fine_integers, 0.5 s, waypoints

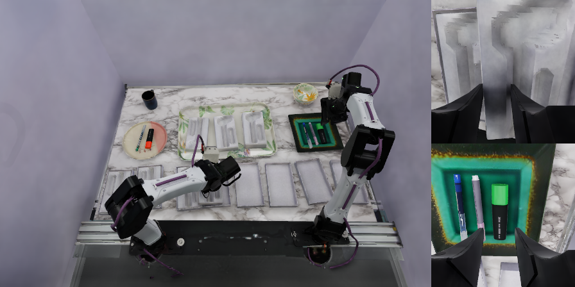R 446 -423 98, 40 1 -92, 2 -100 0, 39. L 210 123 70, 54 22 -81, 5 -97 -23, 34. Camera -151 58 962, 51 1 -86, -4 -100 -3
44616,-42326,9807,-30668,-293,-6433,3896,20984,12333,6962,-27792,289,-8340,3428

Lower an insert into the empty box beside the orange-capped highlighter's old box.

44618,-42327,9817,-30667,-292,-6435,3934,19642,11198,5564,-28630,107,-6616,2326
